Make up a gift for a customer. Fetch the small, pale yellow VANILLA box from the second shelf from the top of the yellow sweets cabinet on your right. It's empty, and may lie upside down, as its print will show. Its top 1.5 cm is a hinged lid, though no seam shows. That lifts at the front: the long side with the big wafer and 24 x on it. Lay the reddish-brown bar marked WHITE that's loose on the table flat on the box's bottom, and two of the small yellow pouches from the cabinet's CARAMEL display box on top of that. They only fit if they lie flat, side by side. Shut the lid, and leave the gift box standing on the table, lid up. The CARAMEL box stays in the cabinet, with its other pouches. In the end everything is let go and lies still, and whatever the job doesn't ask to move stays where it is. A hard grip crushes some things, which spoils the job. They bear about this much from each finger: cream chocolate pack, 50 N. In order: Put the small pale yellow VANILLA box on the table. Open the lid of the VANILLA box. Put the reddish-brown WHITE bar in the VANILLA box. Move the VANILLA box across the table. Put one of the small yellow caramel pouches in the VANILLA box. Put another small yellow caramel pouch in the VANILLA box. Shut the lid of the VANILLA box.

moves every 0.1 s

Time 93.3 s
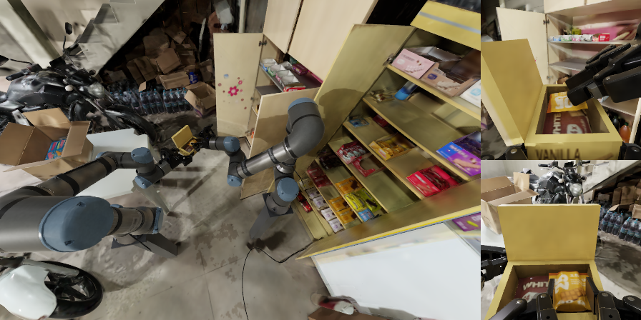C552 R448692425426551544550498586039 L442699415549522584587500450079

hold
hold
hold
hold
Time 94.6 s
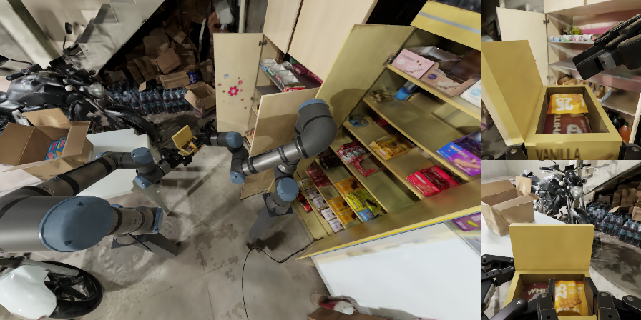C552 R450683424426551544550497587038 L442699415549522584587500450079

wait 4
R504501501
R515500506499498499500
R532500511498495497500
R554501515498492496500
R575501516497488494500
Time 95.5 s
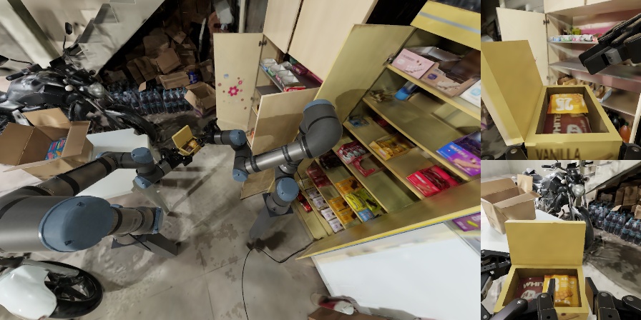C552 R456682426425553541547498588038 L442699415549522584587500450079

R594502512496485494500
R609502504496482495500
R618503492496481497500
R622503479496480500500
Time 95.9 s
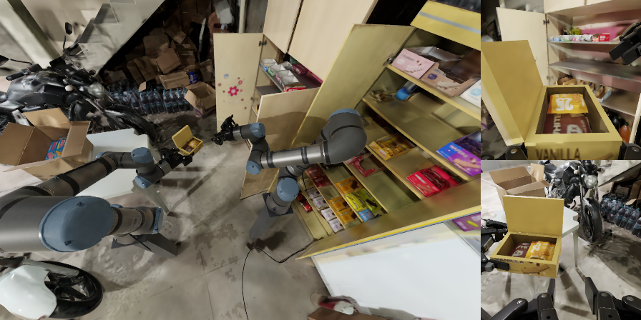C552 R480683428423557529534499594038 L442699415549522584587500450079

R619503466497480503500
R611503457497480505500
R599503451498482507500
R584503450499484508500
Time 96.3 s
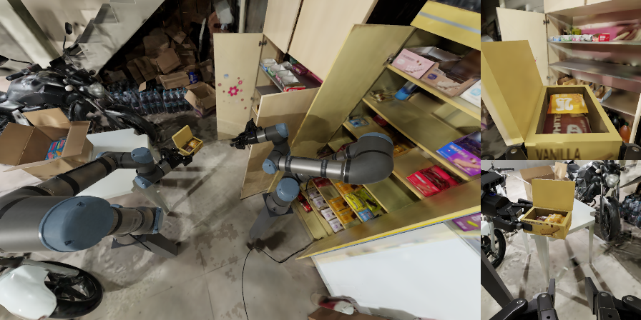C552 R507683419418555514519503598038 L442699415549522584587500450079

R566503454500487507500
R547503464500490506500
R530502476500494504500
R517502486500496502500
